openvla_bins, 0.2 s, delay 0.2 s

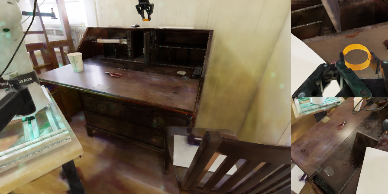R 8 -566 1024, 19 70 69, -82 -28 50, 48. Camera 294, 1 -88 -47

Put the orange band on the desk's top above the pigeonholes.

128 128 128 128 128 128 23
